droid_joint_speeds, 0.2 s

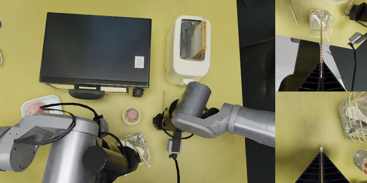R joints -79 -49 97 -95 88 -57 -25, 289 -129 46, -26 8 -96, 6 100 7, 5. L joints -78 51 -55 -130 100 83 -27, 185 12 271, -19 -27 -94, 38 -91 18, 5. Camera 300 3 872, 15 -4 -99, 0 -100 4

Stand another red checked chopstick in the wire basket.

[-0.03, -0.10, -0.12, -0.01, -0.31, -0.12, -0.11, 1.00, 0.13, -0.05, -0.07, 0.09, -0.04, -0.11, -0.02, 1.00]
